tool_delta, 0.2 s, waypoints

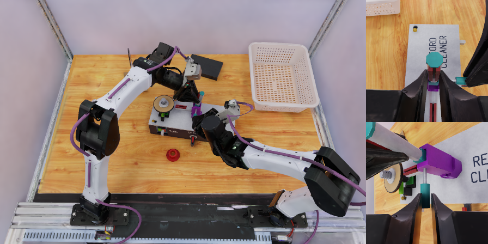R 51 808 478, -20 37 91, 70 70 -13, 12. L 52 768 539, 90 42 -16, -17 -2 -99, 16. Camera 974, 0 87 50, 100 0 0

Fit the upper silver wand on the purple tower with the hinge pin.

R509499515500499499488 L500501500500500500484
